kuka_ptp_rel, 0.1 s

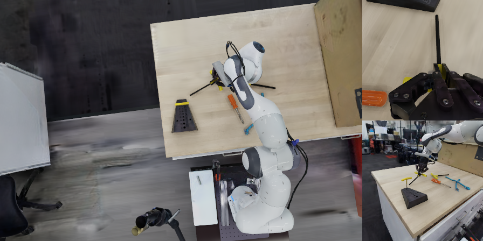R joints -2 50 4 -67 27 102 56, 702 131 59, -21 50 -84, 91 40 1, 12. Camera 416 339 1271, 7 -1 -100, -9 -100 0

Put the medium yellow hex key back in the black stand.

PTP_REL {A1 1.80, A2 -2.73, A3 -0.43, A4 -2.43, A5 -2.44, A6 0.78, A7 -0.53}
GRIP(0.3)
